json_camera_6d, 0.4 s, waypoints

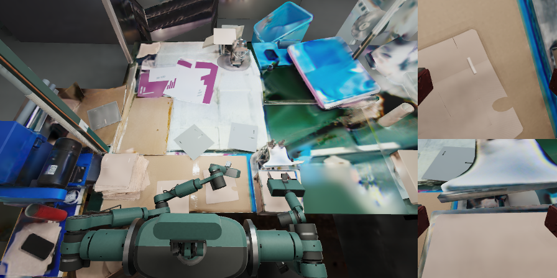R 364 190 1019, -1 -42 91, 100 3 3, 86. L 125 192 1130, 37 20 91, 90 15 -40, 86. Camera 1186, 2 -46 -89
{"right": {"position": [0.364, 0.190, 1.019], "rotation": [0.041, -0.906, -0.422, 0.999, 0.033, 0.026], "gripper": 0.086}, "left": {"position": [0.125, 0.192, 1.130], "rotation": [0.220, -0.967, 0.124, 0.904, 0.155, -0.398], "gripper": 0.086}}

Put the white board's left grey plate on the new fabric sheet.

{"right": {"position": [0.364, 0.190, 1.019], "rotation": [0.041, -0.906, -0.422, 0.999, 0.033, 0.026], "gripper": 0.086}, "left": {"position": [0.118, 0.183, 1.129], "rotation": [0.270, -0.957, 0.103, 0.902, 0.214, -0.376], "gripper": 0.086}}
